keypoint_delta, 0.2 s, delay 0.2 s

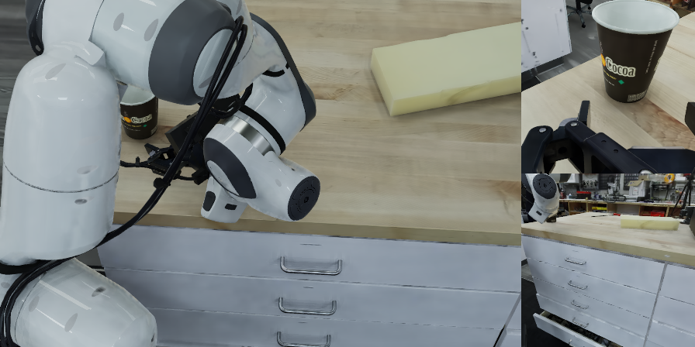R -158 1069 927, -64 37 67, 72 0 70, 88. Camera 1298, 0 79 62, 100 0 0

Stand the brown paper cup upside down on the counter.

R481509520502500503496500496
